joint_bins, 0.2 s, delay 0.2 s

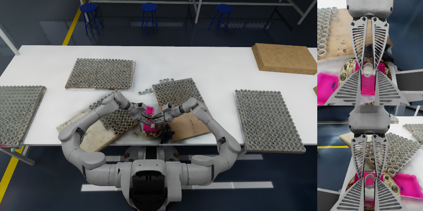R joints -50 -55 -39 -108 29 -29 64, 464 -14 146, 0 79 -62, 100 0 0, 25. L joints 30 53 57 -115 -26 49 -62, 464 15 138, 0 -59 -81, -100 -1 1, 36. Camera -168 -18 1261, 57 -3 -82, -1 -100 2

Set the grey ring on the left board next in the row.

134 123 120 128 135 131 123 44 125 129 132 128 125 126 130 55
